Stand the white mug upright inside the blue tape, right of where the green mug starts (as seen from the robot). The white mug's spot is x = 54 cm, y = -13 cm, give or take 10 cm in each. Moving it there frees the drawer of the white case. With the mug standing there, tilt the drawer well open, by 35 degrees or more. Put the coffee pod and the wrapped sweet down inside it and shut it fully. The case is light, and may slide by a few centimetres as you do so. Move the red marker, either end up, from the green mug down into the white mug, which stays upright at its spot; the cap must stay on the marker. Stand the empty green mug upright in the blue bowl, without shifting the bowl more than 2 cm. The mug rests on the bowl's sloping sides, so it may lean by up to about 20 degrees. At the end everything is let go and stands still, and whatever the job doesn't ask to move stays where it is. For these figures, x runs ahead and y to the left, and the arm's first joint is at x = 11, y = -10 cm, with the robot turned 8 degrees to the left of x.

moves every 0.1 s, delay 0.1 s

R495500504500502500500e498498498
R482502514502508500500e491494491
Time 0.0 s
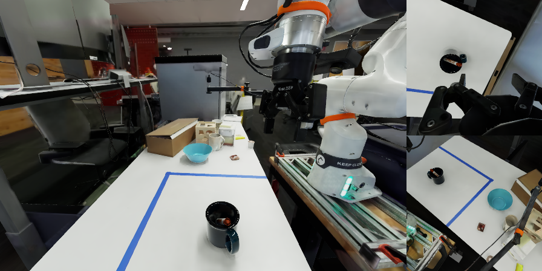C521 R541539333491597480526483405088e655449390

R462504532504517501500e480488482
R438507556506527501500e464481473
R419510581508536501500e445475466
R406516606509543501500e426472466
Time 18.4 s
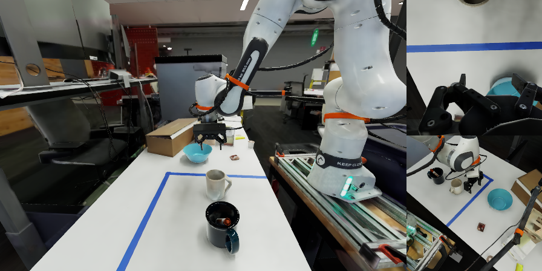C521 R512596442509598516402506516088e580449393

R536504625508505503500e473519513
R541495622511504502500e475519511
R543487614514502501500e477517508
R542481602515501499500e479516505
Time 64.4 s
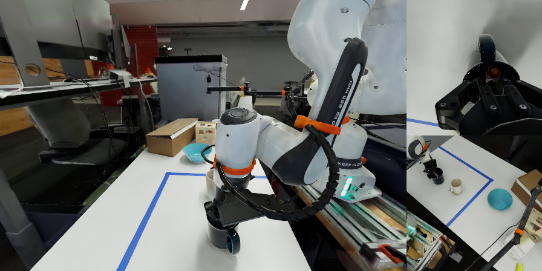C521 R515610344498599516403502477017e583453348

R494507502501500502482
R495507502501500502483
R497506503501500501483
R498506503
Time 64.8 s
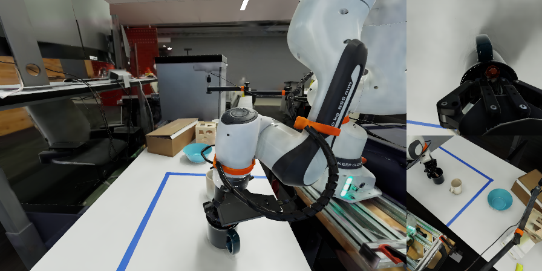C521 R514610343496599516403500477017e583454348

R498506503
R499506503
R499506503
R499496501
R500486500
R501471497500500500490
R503457494498500499490
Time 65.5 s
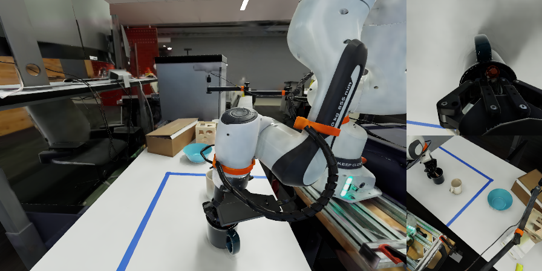C521 R513609343495599516403499476017e584452349

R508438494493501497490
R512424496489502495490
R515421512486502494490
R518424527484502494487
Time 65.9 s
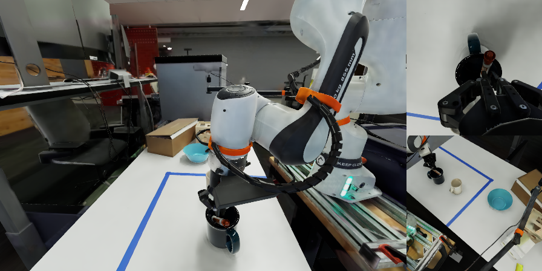C521 R510594343495599511403498476003e590447360

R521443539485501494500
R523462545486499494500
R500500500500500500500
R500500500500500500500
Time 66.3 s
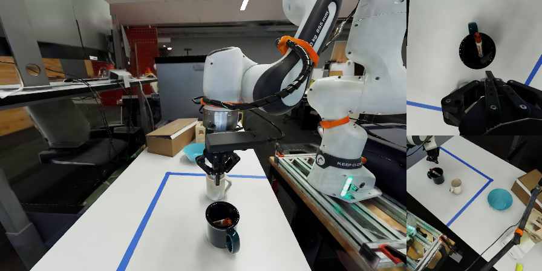C521 R509580355497600499402497479000e598441378

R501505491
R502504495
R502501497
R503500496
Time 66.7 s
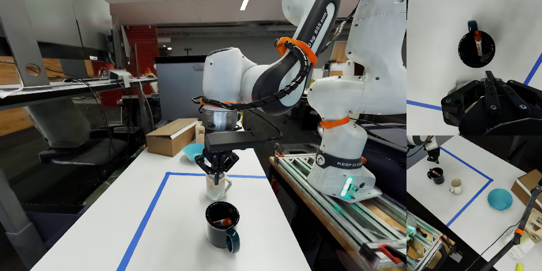C521 R508581354497600501403497476000e598441378

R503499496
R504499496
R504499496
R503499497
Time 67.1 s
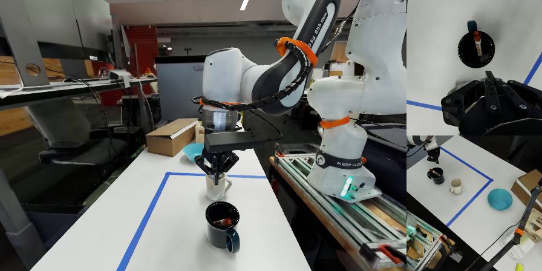C521 R508581353497600501403497477000e597441377

R503499499
R503499501
R502499502
R502499501
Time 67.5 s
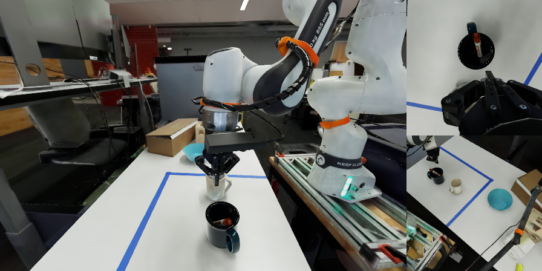C521 R508581352497600501402497478000e597441377

R503499500
R503499500
R503499500
R502499500
hold
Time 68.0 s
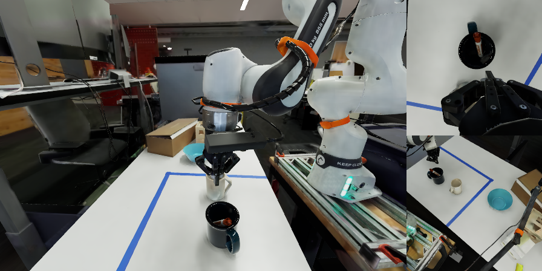C521 R509581353497600501402498479000e598441377

hold
hold
hold
hold
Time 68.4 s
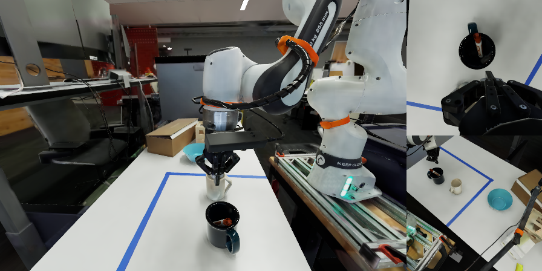C521 R509581352497600501402498479000e598441378

hold
R503508496500498501514
R506515491500495503507
R509524485501493504516
R508528482501492506507
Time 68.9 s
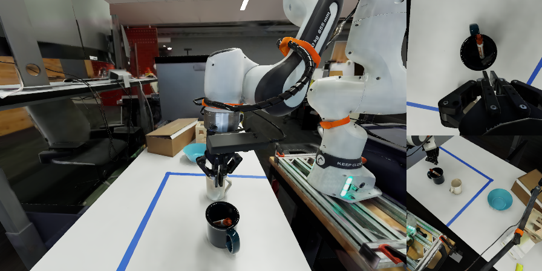C521 R511583351497600500403497476010e597441376

R506530483501492506509
R502524489501494505500
R500521493501495504512
R498518494501496504512
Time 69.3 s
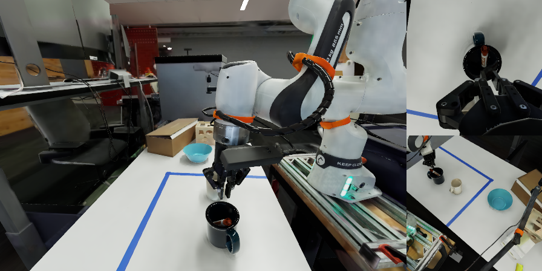C521 R514589346494600501405494470022e596442372

R498517494501496504509
R498516494501496504500
R498516495501496504500
R498515495500496504500
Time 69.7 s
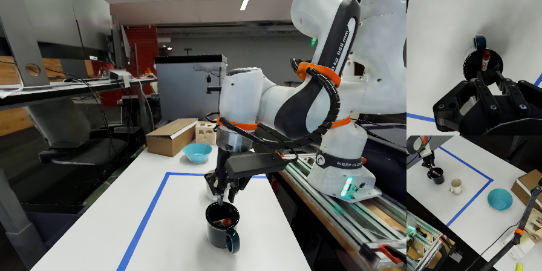C521 R515592344492600501406493468031e595443368

R498515496500497504500
R498515497501497504500
R497512499501497503500
R497510501501498503500
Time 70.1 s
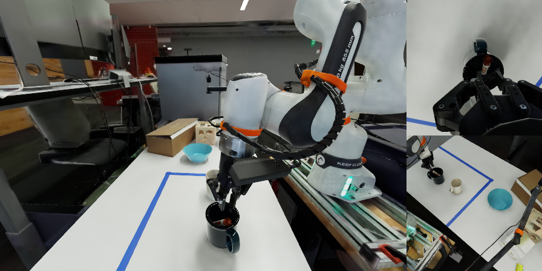C521 R516594342491600500407491465031e594443366

R496508502501499503500
R495506503
R495506503
R495506503
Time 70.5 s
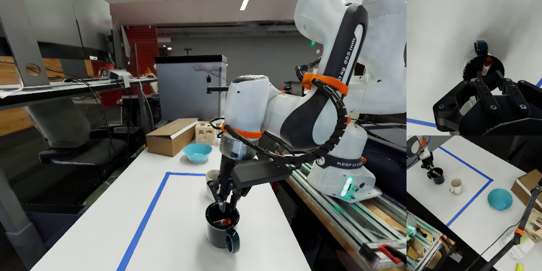C521 R516595342490599500407491465031e593444364

R497506503
R498505502
R499503501
hold
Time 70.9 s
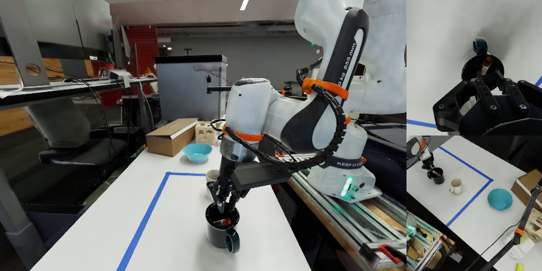C521 R515596342488599501407489465031e593444363

hold
R499498500
R499498500
R499498499
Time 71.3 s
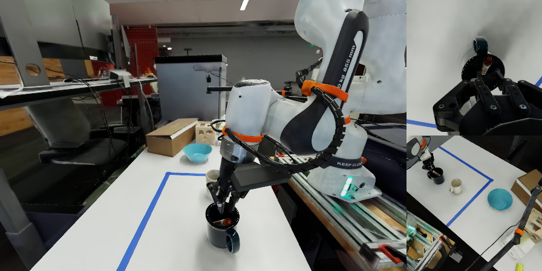C521 R515597343488599502407489464031e592445362

R499498499
R499498498
R499498498
R499498498
R500498499
hold
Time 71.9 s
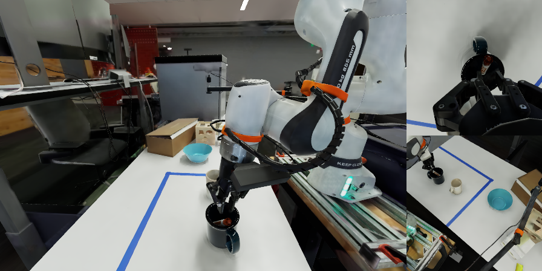C521 R515596342488599501407489464031e592445362

hold
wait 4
R500509501499498499500
R499517501499496499500
R497526502499497500500
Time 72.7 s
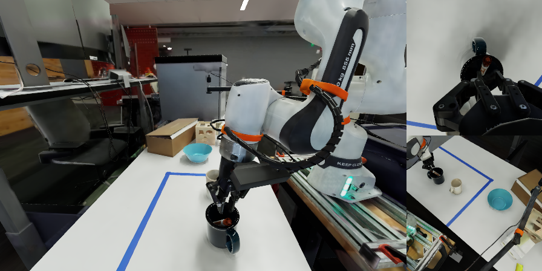C521 R515597342489599499407489464031e591445362

R494533503
R492537503502498501500
R491539503503499501500
R490537502503499501500
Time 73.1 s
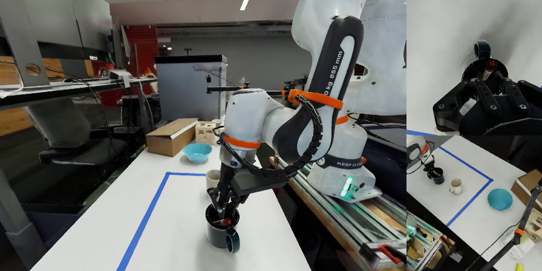C521 R515604342489599497408488462031e586448359

R491535502503500501500
R492526501
R494519501
R495513500502500501469
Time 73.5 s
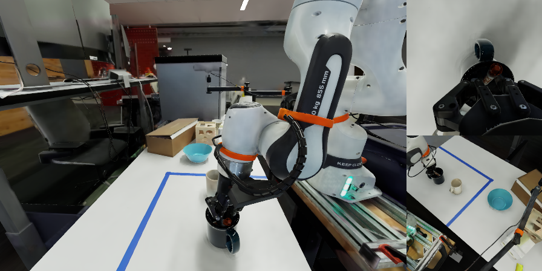C521 R514610342489599498408489462031e580452355

R496509500501500501469
R497508500501500501472
R497508501501500501482
R498508501502500500483
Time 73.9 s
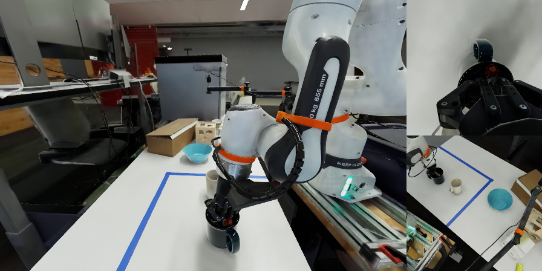C521 R513610342488599498408488462017e580452355

R498508502502500500483
R499508502502500500483
R499508502
R499508502
R499508502
R499508502
R500498502
R501488502
R504474501500500499490
R508461499498500497490
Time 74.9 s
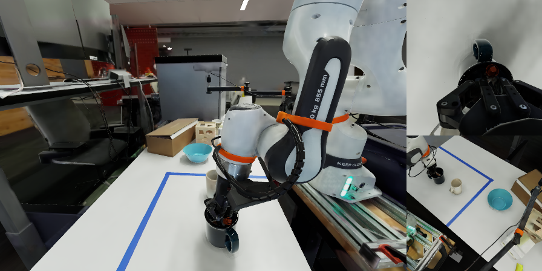C521 R512609343487599499409488461017e582451356

R515443499493501495490
R521429502489502493490
R525426516486502492490
R528429528485502491490
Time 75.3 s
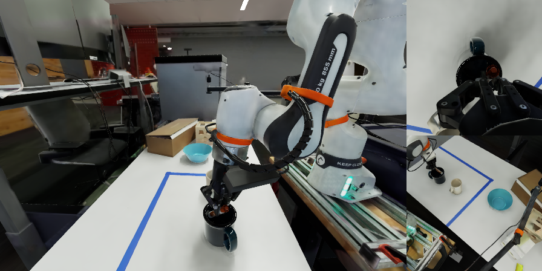C521 R511595344490599495409489460017e591445365

R526445537485502491490
R523461542486502492490
R520474541488500492490
R517486541490499493490
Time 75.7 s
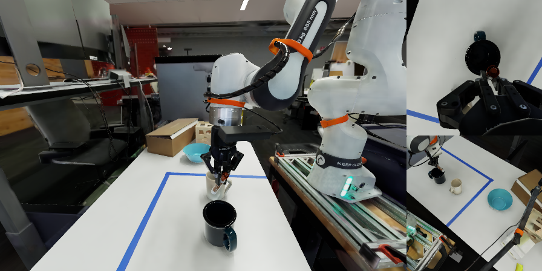C521 R513580358496598483407490464017e602441384

R513492540491498493490
R509495539491499493490
R505497539491499493490
R501498539491499493490
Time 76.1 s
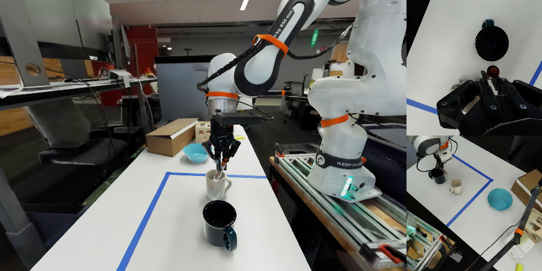C521 R514579371500597475407491465017e604441389

R500501539492499493490
R500502529494499494490
R500504525496499494490
R500505520497499494490
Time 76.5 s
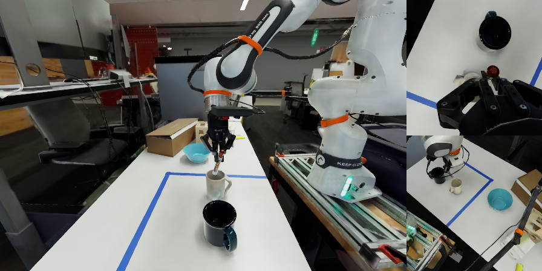C521 R513579382503595467407491465017e601441388

R501505519497499494490
R501504518497499495490
R501503516498499495490
R502501513498500495490
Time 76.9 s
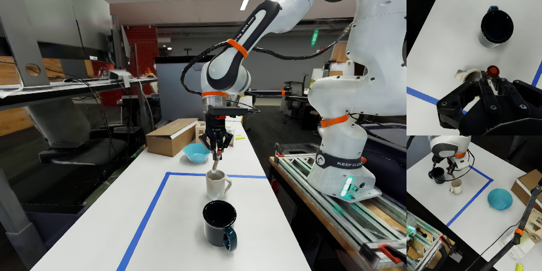C521 R512581388505594465407492465017e596442384

R502500511498500496490
R503500510497500496490
R503500509497500496490
R503500509497500496490
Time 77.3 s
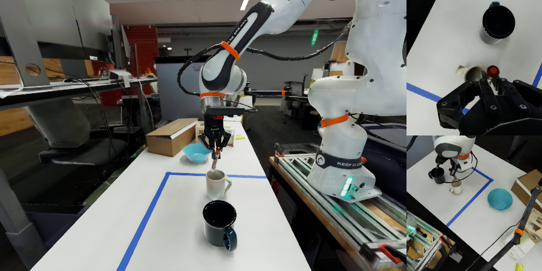C521 R512581391506593464407493465017e592443381

R503499506498500496490
R504498503499500497490
R504498501499500497490
R505497499498500497490
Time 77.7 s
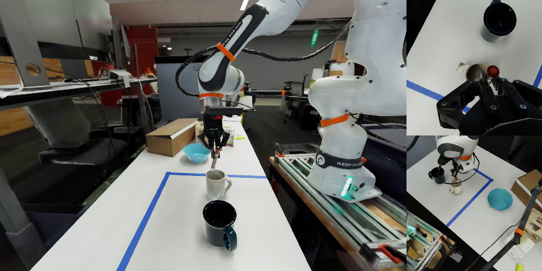C521 R511582392507593464407494464017e590444380

R505497499498500497490
R505497499498500497490
R503497500
R502498500
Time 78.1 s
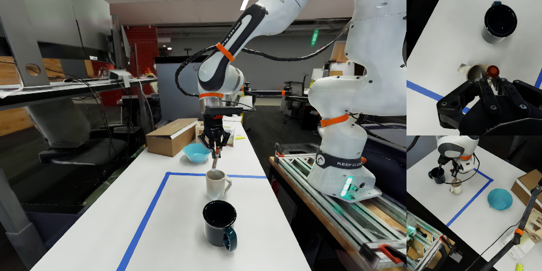C521 R512581392509592463407495464017e590444379

hold
hold
hold
hold
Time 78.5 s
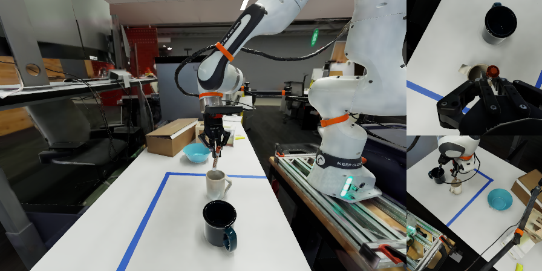C521 R512581392510592462407495464017e589444379

R500511499
R500522499
R501535500
R501545501
R501551504
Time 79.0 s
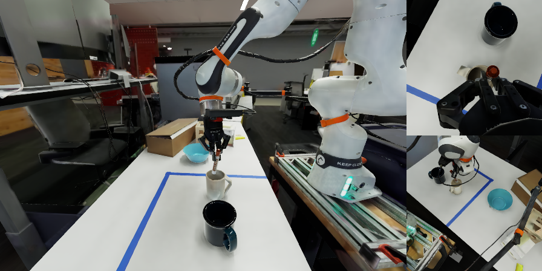C521 R513587391509591460407494465017e583447374

R500554506
R498551508503500500490
R497548509503500501490
R497540509503500501490
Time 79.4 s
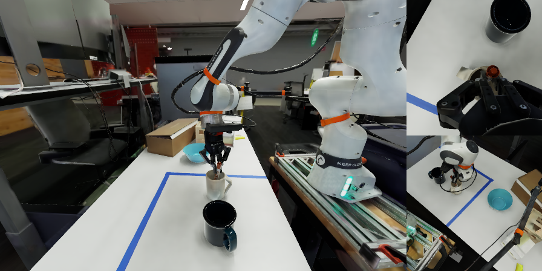C521 R514600390511591460407495464017e573453368

R496532508
R496521507
R496513506
R496507505501502502514
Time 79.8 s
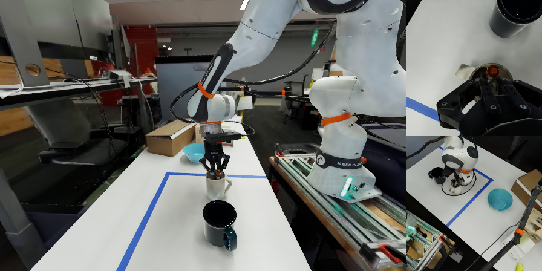C521 R514607391512592462407497463017e566458365

R497504505501502502510
R498504504501502502510
R498504504
R499503503
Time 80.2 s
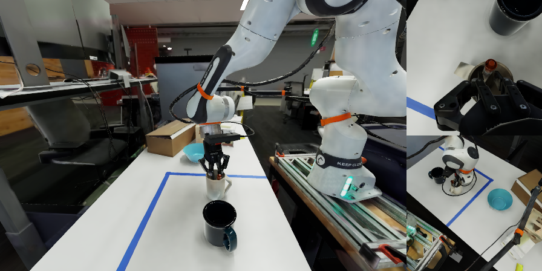C521 R513608392511592462407496464027e566459365

R500501502
hold
hold
R501498498
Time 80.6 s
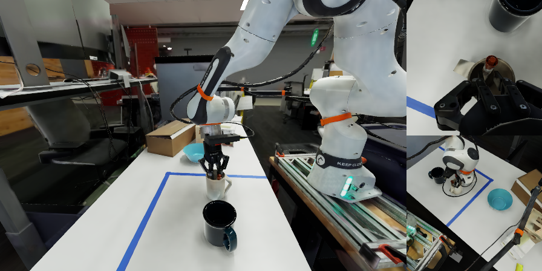C521 R512609393510592463406496465027e565459366

R501498498
R501498498
R502487498
R502477499
R503463499
R504453500
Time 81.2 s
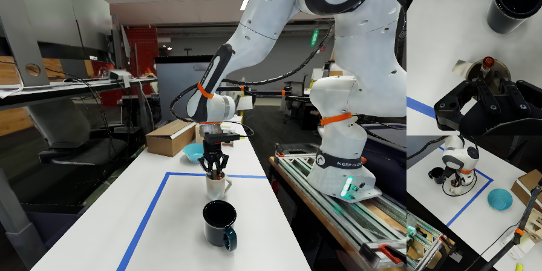C521 R511605393509592463407494464027e569456367

R508450487504503499500
R512453473507505499500
R517469458511507500510
R519484447513508501510
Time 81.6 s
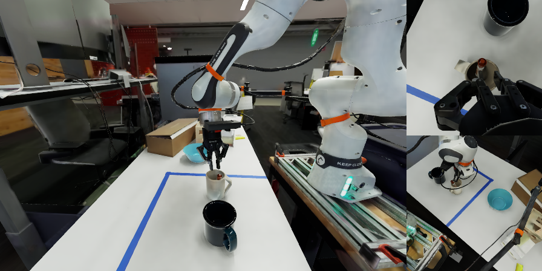C521 R511592390507595470406496466030e581448372

R521495446513509501507
R521503449513509501504
R520506453514510501500
R517508457514510501500
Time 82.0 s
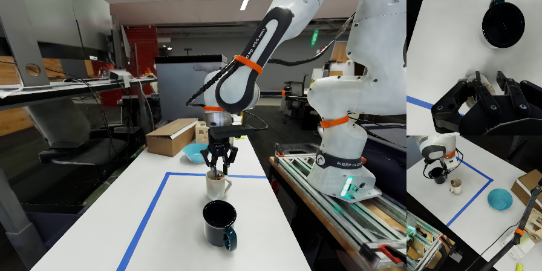C521 R516592374503599484404499472042e593443375

R516510457515510502500
R514511458515510502500
R513512462515509501500
R509510474512508501500
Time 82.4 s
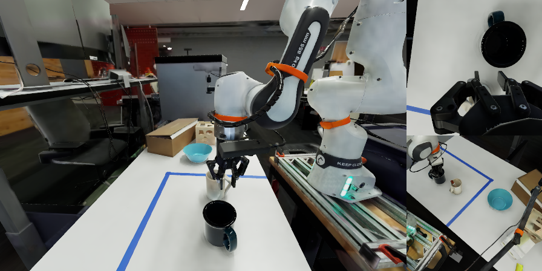C521 R520594359500600497402499479042e595442374

R506510482512507500500
R504510489512506500500
R503510491511506500500
R501509492511505501500
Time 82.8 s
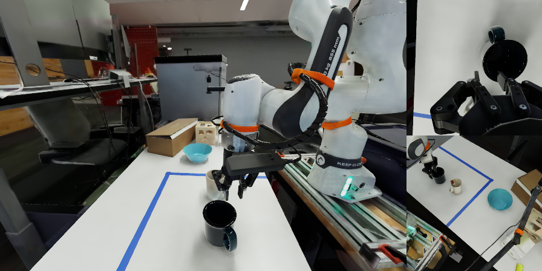C521 R523596352499600504401500484042e595442370

R499508494510504501500
R497507496510504501500
R496506498510504500500
R495505499509504500500
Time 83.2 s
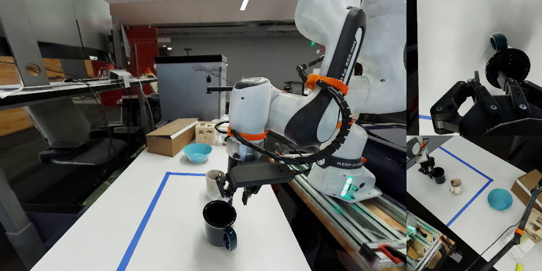C521 R525597348499600508401500487042e595443366

R495505499509503500500
R496505500509503500500
R496504502509502500500
R496503505508502499500
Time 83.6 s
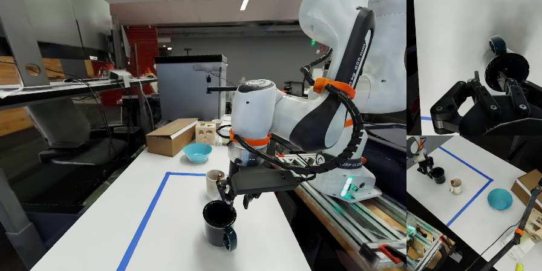C521 R525598345498599511401499488042e595444363

R496502507507502499500
R495502508507502499500
R496501508506502499500
R496501507506502499500
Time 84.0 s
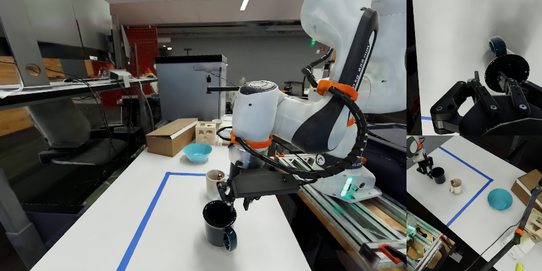C521 R524598345497599512401499489042e595444362

R496501507506501499500
R497501505504501499500
R498500504
R499500503
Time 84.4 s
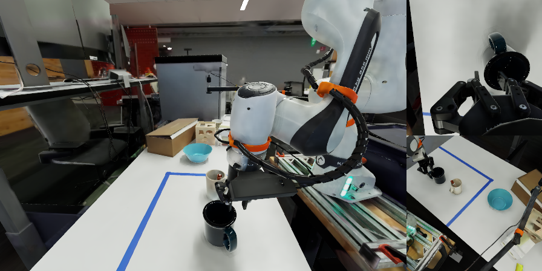C521 R523599347498599517401500490042e595445359

hold
hold
R502499499
R502499498
